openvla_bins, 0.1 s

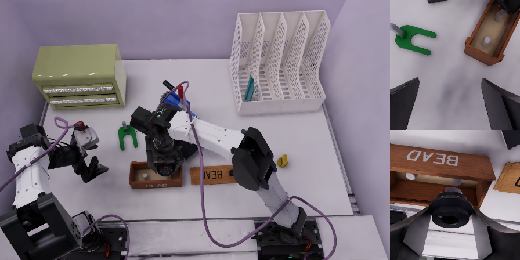R -96 121 924, -9 48 88, 98 -10 15, 58. L -297 84 890, 71 -11 70, 52 75 -42, 86. Camera 952, 2 -51 -86

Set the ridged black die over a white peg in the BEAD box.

128 129 129 128 129 127 63 128 128 128 128 128 128 254
